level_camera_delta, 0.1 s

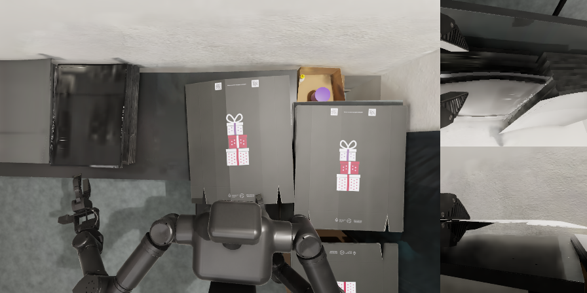R 89 1225 -271, -28 -1 96, 0 100 1, 2. L -774 1197 -186, -31 50 81, 0 -85 52, 59. Camera 1311, -8 100 -2, 100 8 0

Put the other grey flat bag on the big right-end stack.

R499494502502500500498 L500500500500500500501
